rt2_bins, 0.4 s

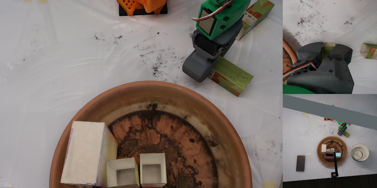R 145 109 22, 1 0 -100, -73 69 -1, 28. Camera 363 -8 359, -42 -1 -91, 4 100 -3

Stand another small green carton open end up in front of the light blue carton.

0 128 127 138 124 134 128 216
